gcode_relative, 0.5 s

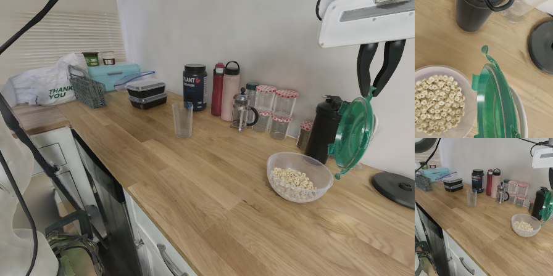R 572 -326 304, 6 -17 -98, 36 -92 18, 9. Camera 83 -343 394, 65 58 -49, 68 -74 3

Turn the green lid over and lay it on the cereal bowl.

G91 G1 X0.4 Y-1.4 Z0.2 A0.1 B0.0 C0.2 S0.0
